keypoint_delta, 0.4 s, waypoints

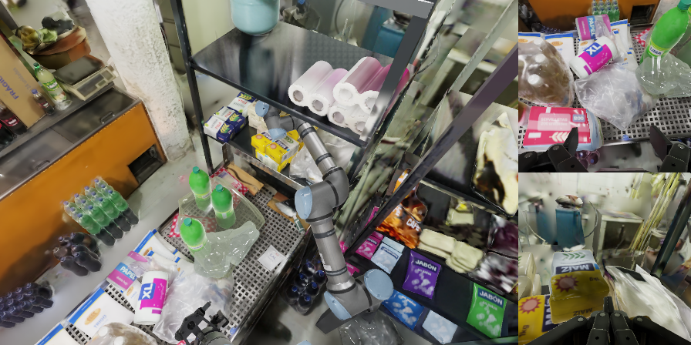R 247 954 1138, 77 39 51, 59 -11 -80, 0. L -174 923 98, -38 87 32, 66 1 76, 88. Camera 1341, 0 81 59, 100 0 0

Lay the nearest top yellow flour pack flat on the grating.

R502501505505500494499501501 L500500500503500503497500497
